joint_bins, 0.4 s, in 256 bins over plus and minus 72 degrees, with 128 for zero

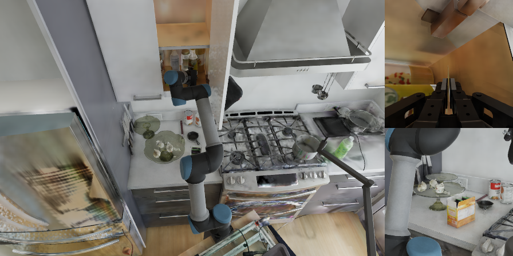R joints -193 -70 38 -105 -130 104, 667 -176 604, 41 -75 -52, -48 30 -82, 3. Camera -434 442 1503, 59 -32 -74, -48 -88 0

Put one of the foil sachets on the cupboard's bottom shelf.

128 128 127 129 128 128 80
